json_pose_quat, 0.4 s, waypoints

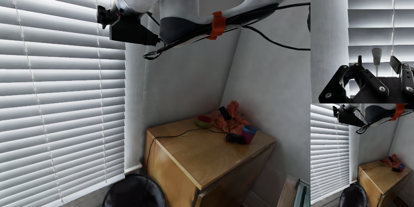R 719 377 571, 96 -9 -26, 9 100 1, 66. Camera 158 600 487, 72 -60 -34, -61 -79 9
{"arm": {"position": [0.719, 0.377, 0.571], "rotation": [0.609, 0.039, 0.792, -0.025], "gripper": 0.066}}

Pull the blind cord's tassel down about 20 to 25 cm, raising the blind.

{"arm": {"position": [0.730, 0.379, 0.567], "rotation": [0.607, 0.037, 0.794, -0.028], "gripper": 0.006}}
